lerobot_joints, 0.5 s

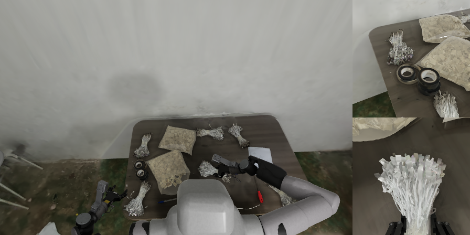R joints 65 73 -94 -114 53 30 19, 374 -152 53, 27 50 -82, 90 -44 3, 33. L joints 45 17 -57 -120 -13 26 -68, 263 420 125, 75 -31 -58, -38 -92 0, 70. Camera -91 80 1185, 63 0 -78, -3 -100 -3
{"right_j1.pos": 65.0, "right_j2.pos": 72.6, "right_j3.pos": -93.7, "right_j4.pos": -114.3, "right_j5.pos": 52.8, "right_j6.pos": 30.0, "right_j7.pos": 18.6, "right_grip.pos": 47, "left_j1.pos": 44.5, "left_j2.pos": 16.7, "left_j3.pos": -57.4, "left_j4.pos": -120.2, "left_j5.pos": -13.1, "left_j6.pos": 26.5, "left_j7.pos": -68.1, "left_grip.pos": 100}

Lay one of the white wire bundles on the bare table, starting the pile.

{"right_j1.pos": 67.0, "right_j2.pos": 75.7, "right_j3.pos": -99.6, "right_j4.pos": -118.3, "right_j5.pos": 56.1, "right_j6.pos": 28.5, "right_j7.pos": 13.6, "right_grip.pos": 0, "left_j1.pos": 44.5, "left_j2.pos": 16.7, "left_j3.pos": -57.4, "left_j4.pos": -120.2, "left_j5.pos": -13.1, "left_j6.pos": 26.5, "left_j7.pos": -68.1, "left_grip.pos": 100}
